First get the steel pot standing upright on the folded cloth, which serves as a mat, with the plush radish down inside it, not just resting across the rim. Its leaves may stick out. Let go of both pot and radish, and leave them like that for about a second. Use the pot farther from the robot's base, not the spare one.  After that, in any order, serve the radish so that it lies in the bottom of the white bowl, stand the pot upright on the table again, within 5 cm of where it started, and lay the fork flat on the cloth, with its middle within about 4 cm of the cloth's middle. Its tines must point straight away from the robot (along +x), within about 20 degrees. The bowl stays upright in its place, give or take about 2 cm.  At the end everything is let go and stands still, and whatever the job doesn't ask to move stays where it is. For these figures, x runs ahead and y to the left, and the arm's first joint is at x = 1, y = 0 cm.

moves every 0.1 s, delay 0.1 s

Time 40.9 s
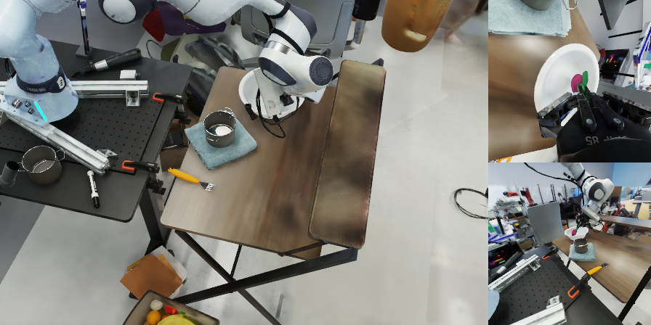C555 R525783514472577557467437570007e440672489

R507506500
R507506500
R507506500
R506506500
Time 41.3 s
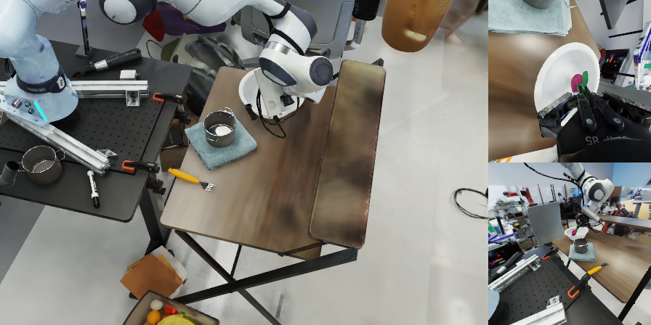C555 R526783514472577557467436570007e440673489

R504504499
R502502498
hold
R499498500
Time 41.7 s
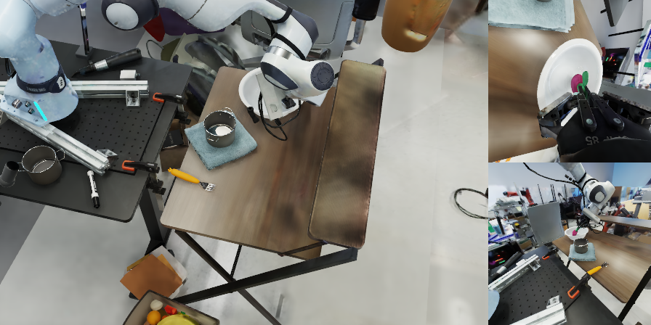C555 R527785514473577558467436569007e441675488

R498497501
R497497501
R497498501
R496498500
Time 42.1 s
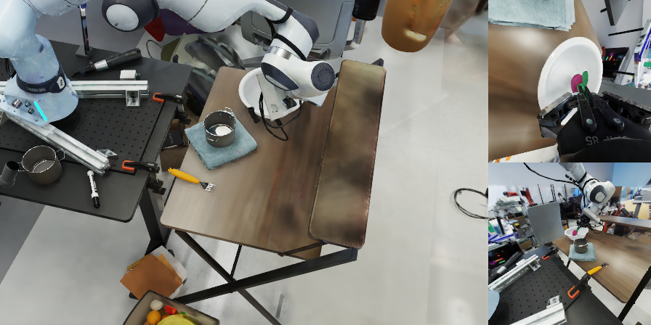C555 R527784514473576559467435569007e441675488

R497499499
R498499499
R498499499
R498499499
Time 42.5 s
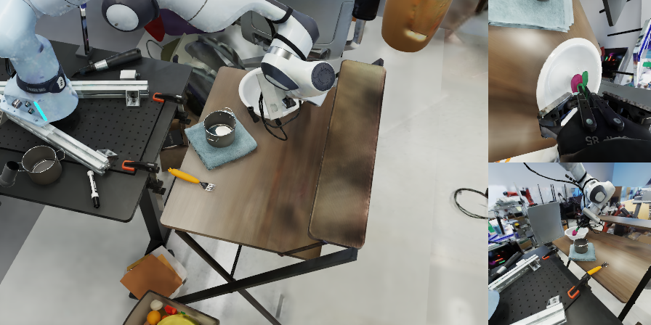C555 R527784514472576559468435569007e441675488

hold
hold
hold
hold
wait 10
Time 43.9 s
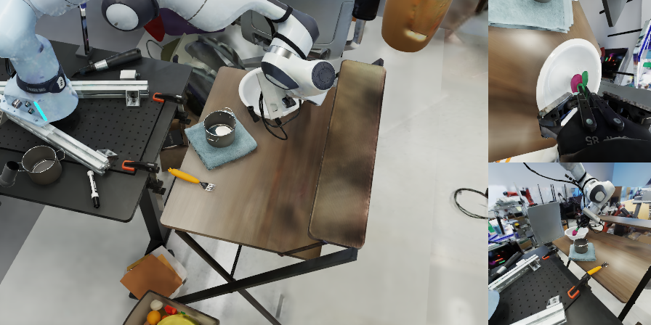C555 R527784514472576558468435569007e441675488

hold
hold
hold
hold
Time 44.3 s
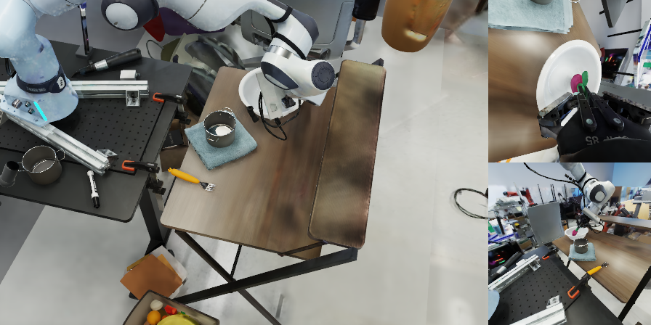C555 R526784514472576558468435569007e440675488

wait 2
R501501500500500499540
R501501500500500499540
R501501500500500499540
R502501500500500499533
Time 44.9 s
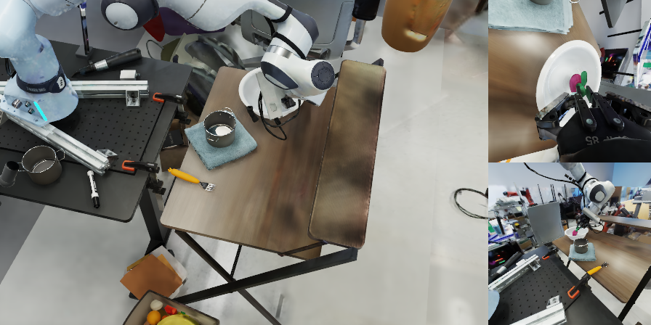C555 R526784514472576558468435569026e440675488

R502501500500500499525
R502501500500500499516
R502501500500500499507
hold
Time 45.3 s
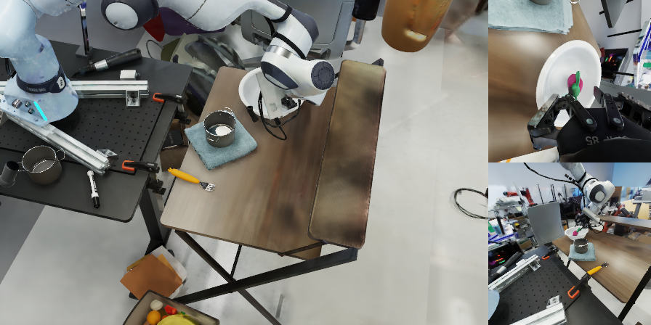C555 R526784514472576558468436569051e440675488

hold
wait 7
R502491495
R504482491
R498471476496499498500
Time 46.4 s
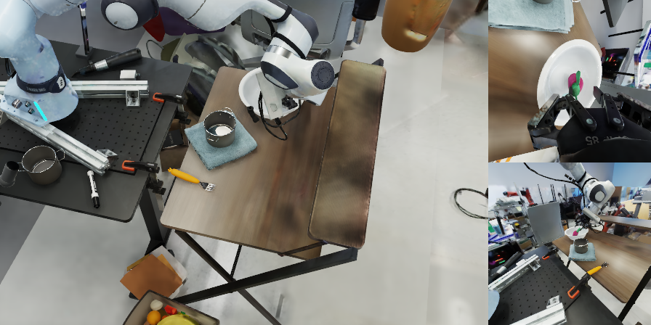C555 R527783513473577558467436570050e440673488

R491462463492497496500
R478465457488495494500
R468472458486494492500
R463481464486494492500
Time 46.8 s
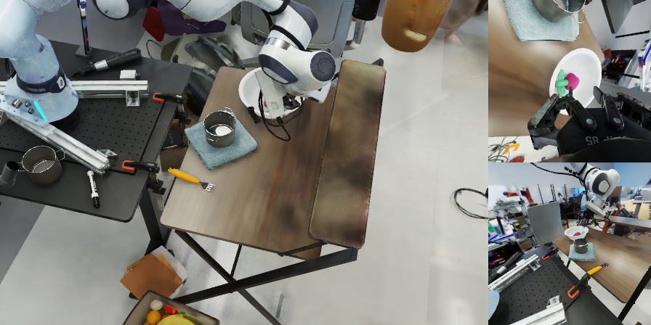C555 R526775501477584549461446574050e436664488

R457489468485493492500
R454494470484493492500
R456496472485493492500
R456495472485493491500
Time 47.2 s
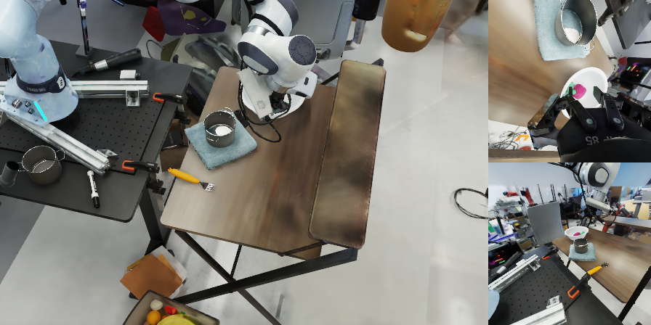C555 R516773490482592534452461579050e428649490

R457495471484493491500
R460494473485493491500
R461495474485493491495
R465496476486493491495
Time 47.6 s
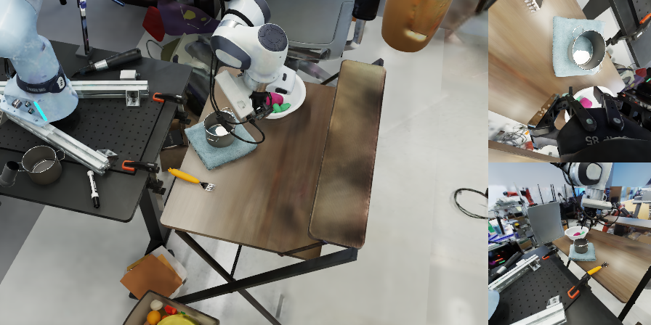C555 R505773481489598518445479581049e419639493

R469497478488494492500
R478496486492495495500
R484497489493496496500
R489498491494496496500
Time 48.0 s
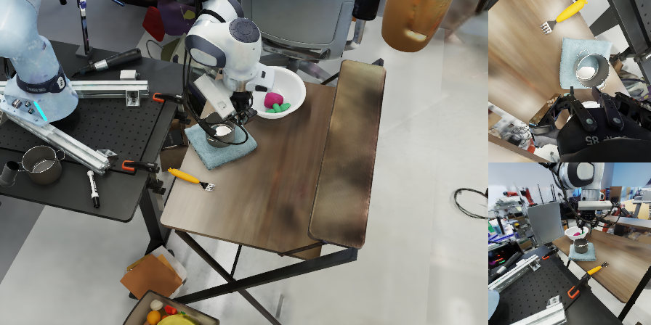C555 R496774475495600508440490580044e412634494

R492500491494497496500
R494501492494497496500
R496500493495497497500
R500498496496498498500
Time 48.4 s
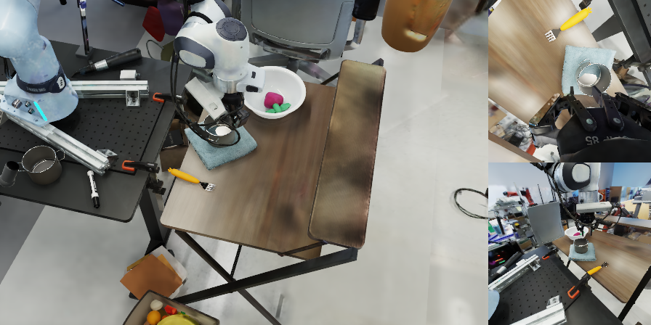C555 R492776472498600503438497579044e410632494

R502499498497499498500
R504500499
R505502499
R505502499
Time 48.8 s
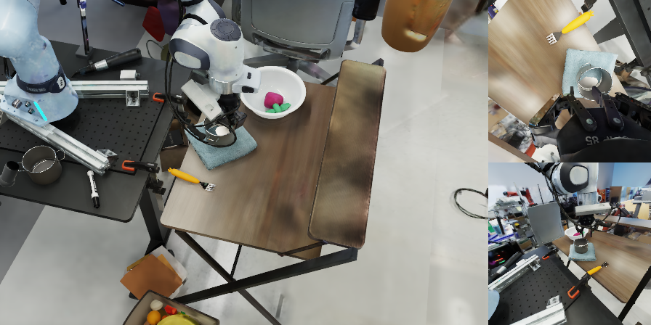C555 R491777471499600501438498578044e410632494

R507501499
R508500499
R509499499
R509499500
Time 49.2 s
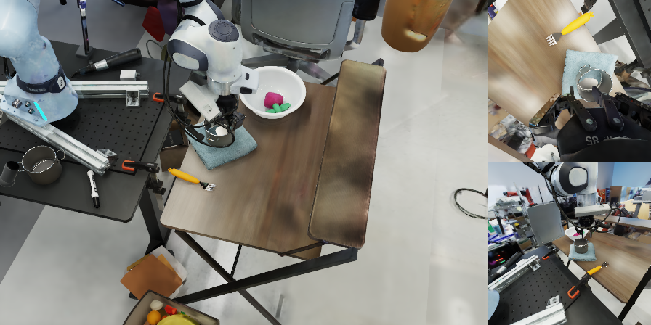C555 R491777471499600501438499578044e410632494

R509499500
R509499500
R508499500
R507500500
R505501501
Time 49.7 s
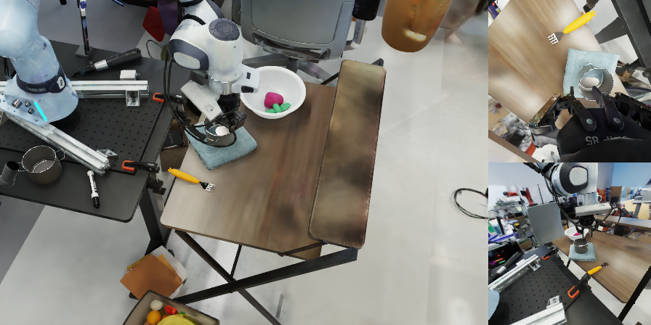C555 R492777471500600500437500578044e410632494

R502502501
R501503501
R500503501
R499502500
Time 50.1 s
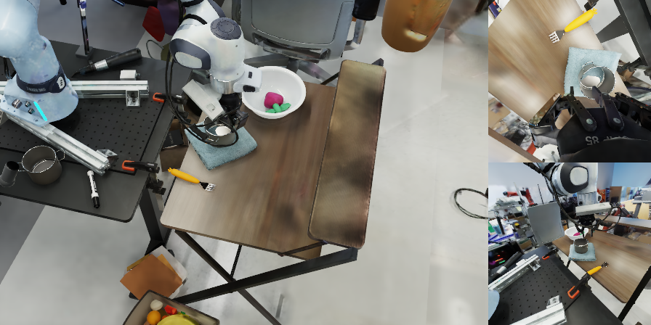C555 R493777471500600500437500578044e410632494

hold
hold
hold
hold
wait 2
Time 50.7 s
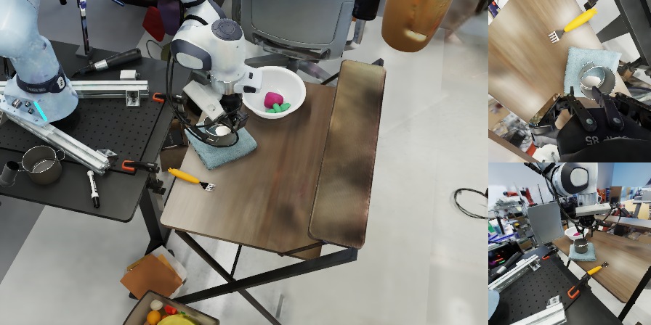C555 R493778471500600500438500578044e411633494

hold
R499507500
R499515500
R500523500
R501530500
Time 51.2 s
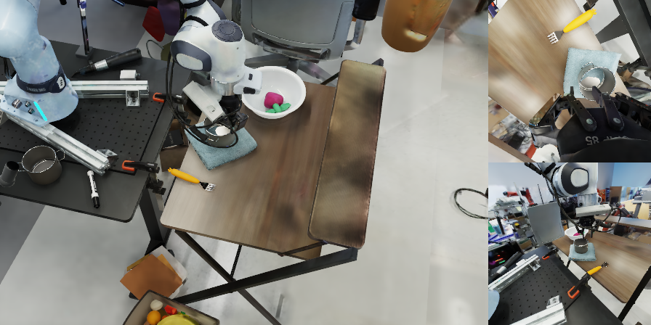C555 R492779471498600500438499578044e412634494

R504530499
R506529499
R506523499500499497500
R507518499500498497500
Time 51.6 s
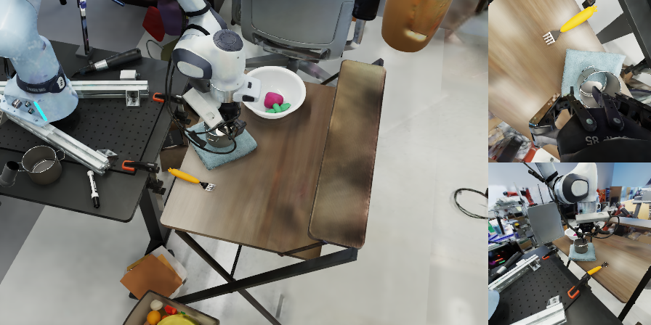C555 R491787471497600500438498579044e416637494

R507513499500498497500
R507510499500499496500
R506508499500499496500
R505506499500499497500
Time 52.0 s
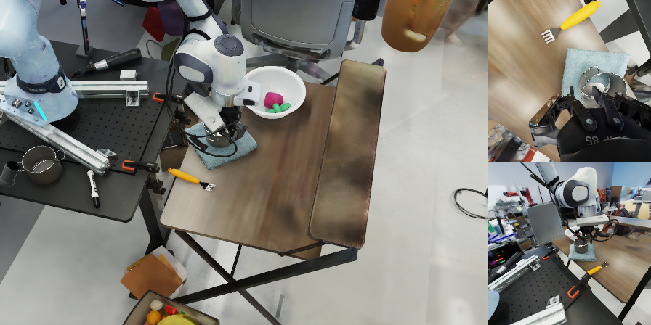C555 R491790471497600499438499578044e418639494

R505505499501499497500
R505504500501499497500
R505504500501499497500
R504504499500499497500
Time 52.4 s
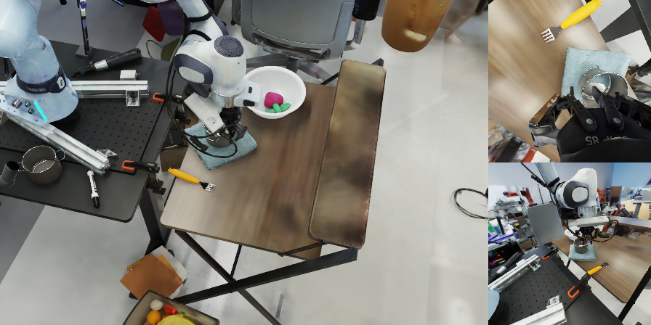C555 R492790471497600500438499578044e419639494

R503504499500499497460
R502503500500499498460
R500501500500500499460
R499500500500500500468
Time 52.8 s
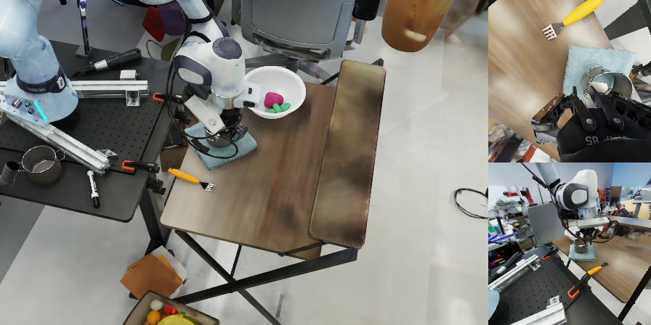C555 R493791471500600500437500578024e419640494

R499499500500500500476
R499499500500500500485
R499499500500500500494
hold
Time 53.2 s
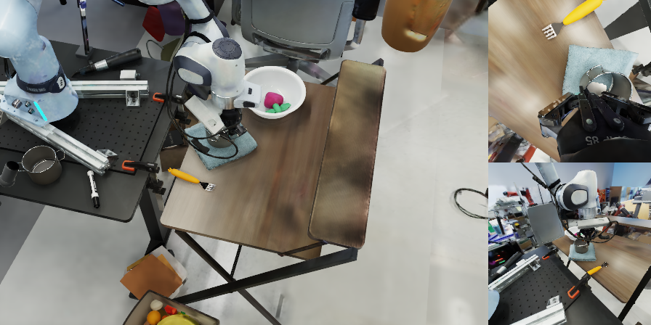C555 R493791471500600500437500578004e419640494

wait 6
R499489500
R499479500
R501470487500504500497
R501463475500508501497
R499467462500513502497
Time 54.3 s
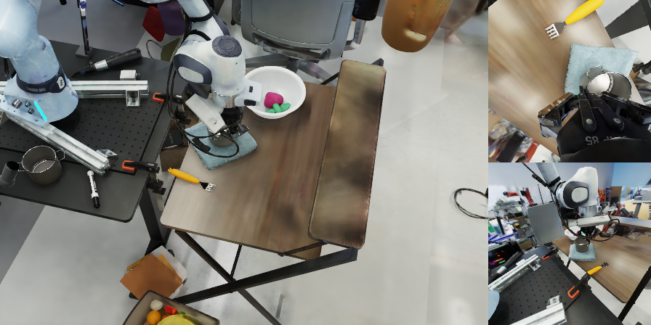C555 R494787468502600500439501579004e418638493

R499474456500515502497
R501481453500517503497
R502488466501513503497
R504492466501513503497
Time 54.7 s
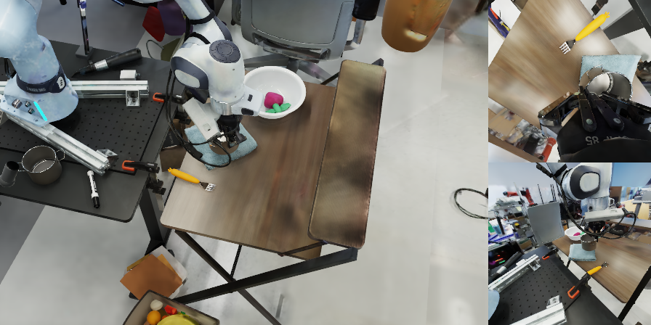C555 R494781454502600499451502587004e415636490

R507496465501514503497
R508498459501516503497
R508501466500513503497
R509503463500514503497
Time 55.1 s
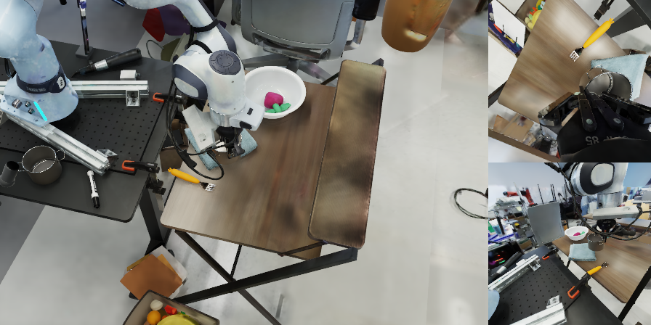C555 R495779443502600500462501593004e416637486

R510503461501515503497
R511503456501516503497
R510503464501513503497
R510503462500514503497
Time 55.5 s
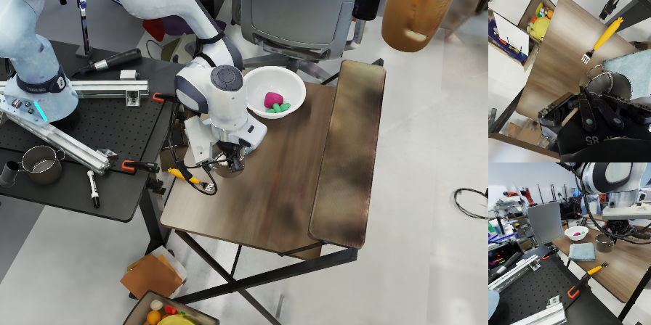C555 R496779432502600500475501597004e418640483

R510504461501515503497
R511504457501516503497
R510504465501513503497
R510508463500513503497
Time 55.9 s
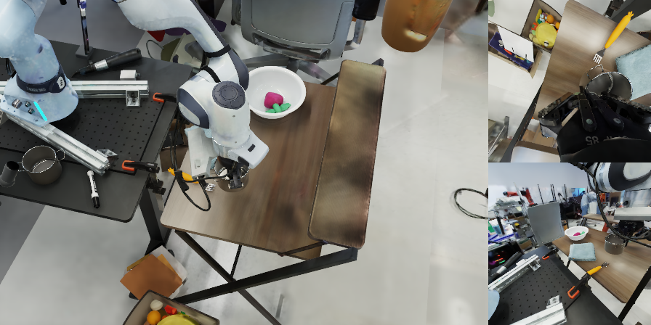C555 R497779420502600500488500599004e421644479

R510512462500514503497
R510513464501514503497
R510519466501512503497
R509523472501510503497
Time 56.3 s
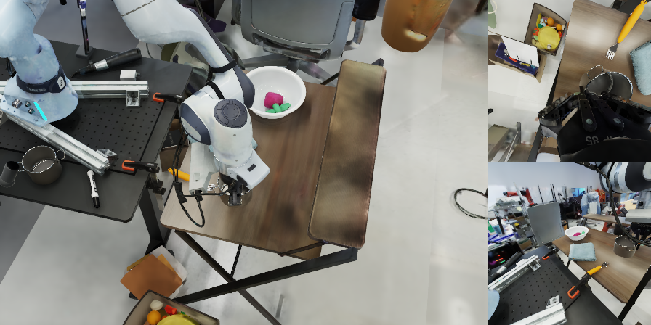C555 R498782410502600500501500600004e424649475

R509524477501508502497
R508519486501506502497
R508517493501504502497
R508515497501503502497
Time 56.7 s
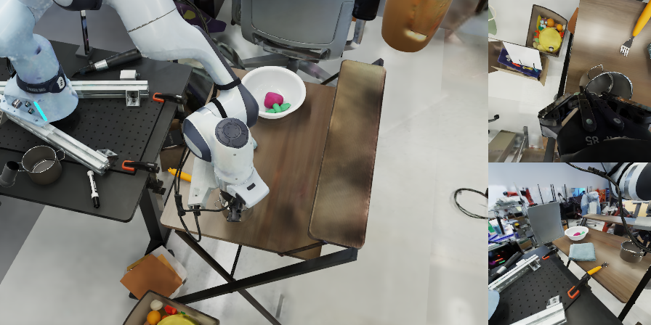C555 R499788404501600499506501600004e427655471

R508514499501503502497
R507514500501502502497
R506513500
R506512500
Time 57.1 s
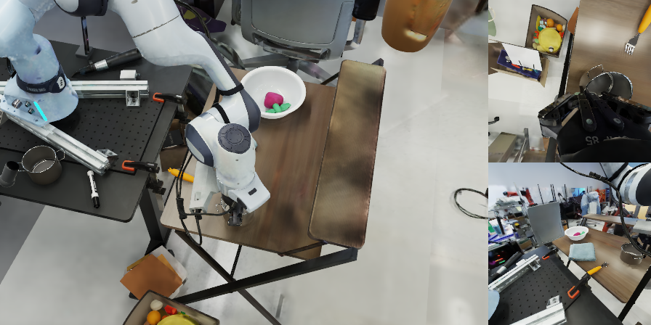C555 R499791404500600500507500600004e429658471

R506512499
R506511499
R506509499
R506506499
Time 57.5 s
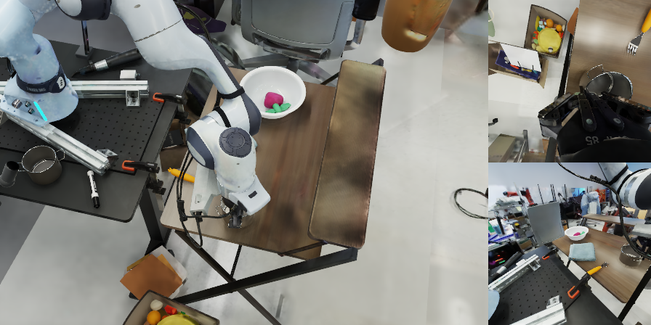C555 R499794404500600500507500600004e430659470

R507504499
R507503500
R507503500
R506503500
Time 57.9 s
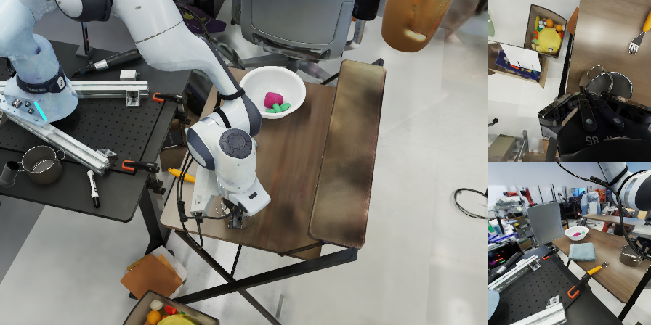C555 R499794404500600500507500600004e430660470

R505503500
R503503500
hold
hold
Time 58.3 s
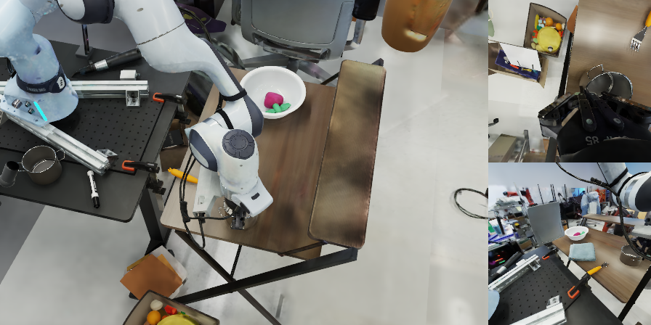C555 R501795403500600500508500600004e431661470

R498499501
R498498501
R498498501
R499498501
